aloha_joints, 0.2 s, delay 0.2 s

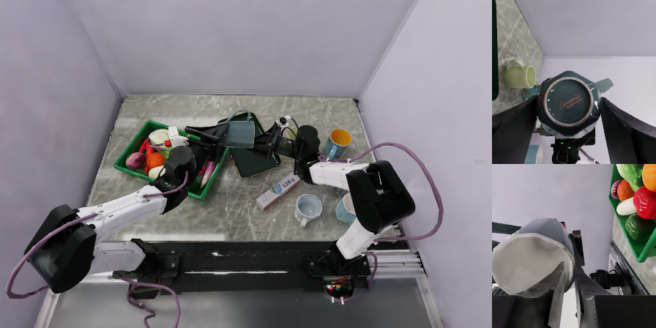R joints 22 97 44 50 -44 92, 334 -16 230, 40 92 -3, -7 -1 -100, 14. L joints -39 74 35 36 -17 -88, 339 59 269, 93 -37 -4, 2 -5 100, 78. Camera -124 9 863, 51 -2 -86, -1 -100 2
[-0.672, 1.285, 0.614, 0.629, -0.293, -1.532, 0.88, 0.392, 1.701, 0.774, 0.880, -0.766, 1.613, 0.16]

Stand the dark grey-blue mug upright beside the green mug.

[-0.673, 1.285, 0.613, 0.632, -0.277, -1.557, 0.47, 0.382, 1.697, 0.773, 0.892, -0.751, 1.582, 0.00]
